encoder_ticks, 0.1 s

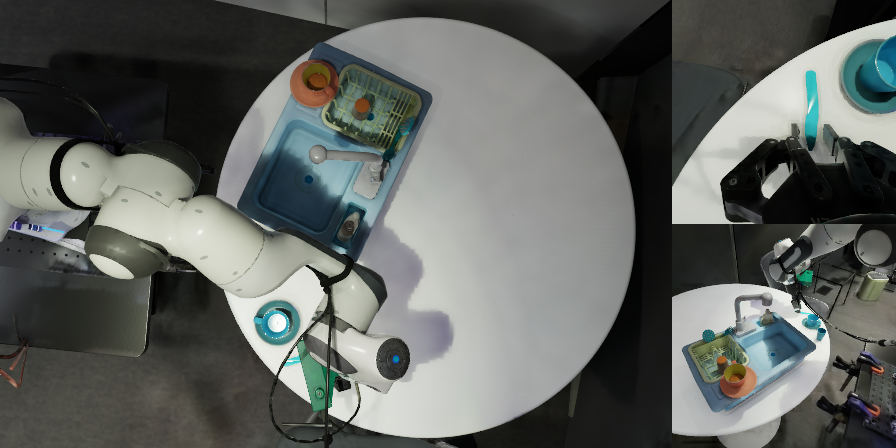R joints -3 56 -26 -80 10 116 -44, 576 -300 21, -36 -11 -93, -30 95 0, 33. Camera 591 -130 1516, 0 7 -100, 100 7 0
2017,2691,1748,1140,2157,3363,1551,33

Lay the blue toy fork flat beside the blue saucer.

2017,2689,1747,1139,2157,3363,1550,33
